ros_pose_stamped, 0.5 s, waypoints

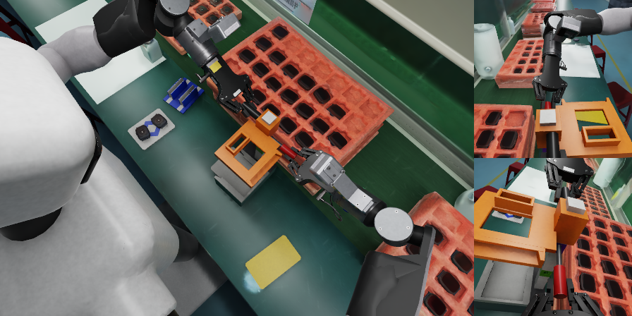R 393 -112 245, 2 91 -41, 96 9 26, 17. L 375 28 300, 7 -86 -51, -100 -9 1, 18. Camera 142 -195 851, 23 26 -94, 75 -66 0
right_pose: {position: {x: 0.3933, y: -0.1118, z: 0.2451}, orientation: {x: -0.512, y: -0.667, z: -0.438, w: 0.320}}
right_gripper: {position: 0.0167}
left_pose: {position: {x: 0.3747, y: 0.0281, z: 0.3002}, orientation: {x: 0.642, y: -0.584, z: 0.364, w: 0.338}}
left_gripper: {position: 0.0180}

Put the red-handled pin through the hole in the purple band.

right_pose: {position: {x: 0.3924, y: -0.1022, z: 0.2451}, orientation: {x: -0.512, y: -0.666, z: -0.437, w: 0.320}}
right_gripper: {position: 0.0000}
left_pose: {position: {x: 0.3756, y: 0.0273, z: 0.3031}, orientation: {x: 0.639, y: -0.585, z: 0.369, w: 0.337}}
left_gripper: {position: 0.0000}
